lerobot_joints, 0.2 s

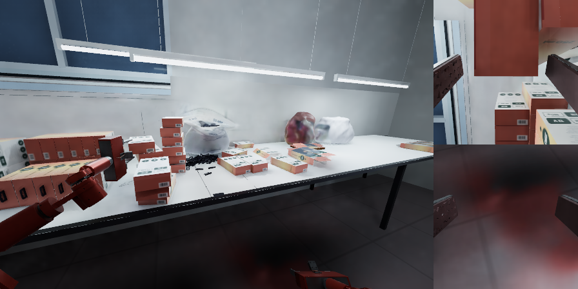R joints 113 -77 -86 -77 17 54 -8, 610 -399 -334, 73 1 -68, 1 -100 -1, 94. L joints 11 62 -31 -83 -2 57 29, 771 410 197, 100 8 0, 0 0 -100, 78. Torso joints 320. Base. Camera 91 1 383, 97 0 -23, 0 -100 1
{"right_j1.pos": 113.4, "right_j2.pos": -77.5, "right_j3.pos": -86.5, "right_j4.pos": -76.5, "right_j5.pos": 16.8, "right_j6.pos": 54.0, "right_j7.pos": -8.3, "right_grip.pos": 100, "left_j1.pos": 11.5, "left_j2.pos": 61.9, "left_j3.pos": -31.4, "left_j4.pos": -83.1, "left_j5.pos": -2.4, "left_j6.pos": 57.2, "left_j7.pos": 28.9, "left_grip.pos": 83, "t1.pos": 320.1, "forward.pos": 0.0, "left.pos": 0.0, "turn_left.pos": 0.0}

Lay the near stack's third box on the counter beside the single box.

{"right_j1.pos": 113.4, "right_j2.pos": -77.5, "right_j3.pos": -86.5, "right_j4.pos": -76.5, "right_j5.pos": 16.8, "right_j6.pos": 54.0, "right_j7.pos": -8.3, "right_grip.pos": 100, "left_j1.pos": 11.1, "left_j2.pos": 62.8, "left_j3.pos": -31.0, "left_j4.pos": -80.4, "left_j5.pos": -1.9, "left_j6.pos": 55.6, "left_j7.pos": 28.7, "left_grip.pos": 83, "t1.pos": 320.1, "forward.pos": 0.0, "left.pos": 0.0, "turn_left.pos": 0.0}
